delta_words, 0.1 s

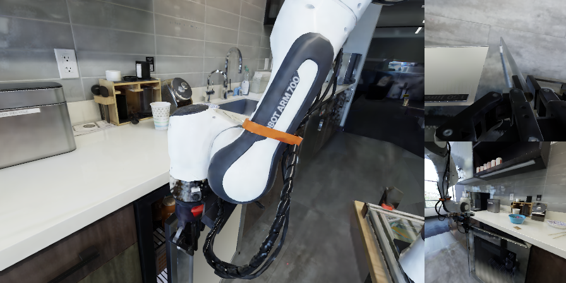R -26 439 359, 3 100 -2, -48 0 -88, 13. Camera 332, 2 40 92, 100 -5 0

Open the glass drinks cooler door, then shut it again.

R left 47 away 24 cw 6 close 13
